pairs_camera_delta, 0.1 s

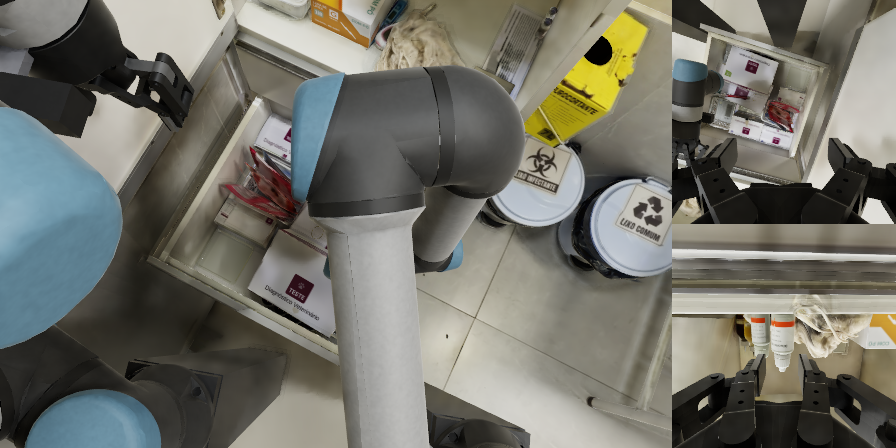R 129 -183 778, 39 -90 19, -92 -38 10, 31. L -196 -108 454, -1 23 97, -98 -18 4, 79. Camera 758, 0 -23 -97

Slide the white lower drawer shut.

R: position x=-8 y=+15 z=-21 rotation rx=+0.3 ry=+0.1 rz=+0.0 | L: position x=+0 y=+0 z=+0 grip=+1
